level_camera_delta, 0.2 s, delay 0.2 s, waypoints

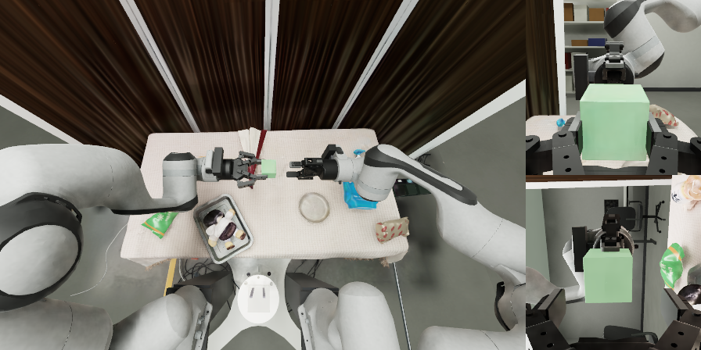R 102 627 280, -100 0 -1, 0 100 0, 76. L 5 624 279, 100 -1 0, 0 1 -100, 45. Camera 861, 1 92 38, 100 -1 0

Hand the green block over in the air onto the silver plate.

R465496500500501500500 L501499500500500501460
